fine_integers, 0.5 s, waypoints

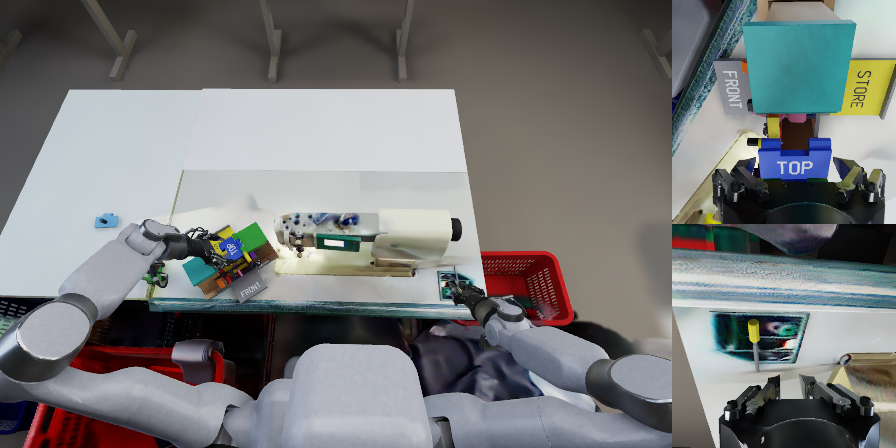R 391 -360 69, 63 16 -76, -14 99 9, 21. L 459 337 148, 29 -41 -86, 81 58 0, 86. Camera 59 -20 1171, 43 3 -90, 2 -100 -2
39052,-35954,6900,-1245,24370,1762,2091,45920,33707,14780,12089,23591,-3321,8606

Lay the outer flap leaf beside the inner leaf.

34776,-39468,2897,-413,23958,254,2117,45921,33694,14788,12096,23607,-3345,8708
